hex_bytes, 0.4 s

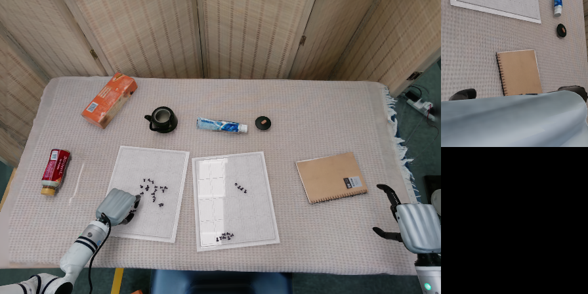R 402 679 132, -43 77 48, 3 -52 86, 103, tips -17 69 145, -20 159 147, -29 79 93, -42 84 75, -56 85 63. L -303 862 165, 30 95 -5, 32 -5 95, 17, tips 6 98 114, 25 118 142, 24 81 82, 39 86 72, 57 83 68. Camera 875, -2 91 42, 100 2 0

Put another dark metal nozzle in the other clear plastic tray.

800800800800800800000800800800800800800800800800800800800800800800805800825800800800C45800800800800800800800800800800800800800800800
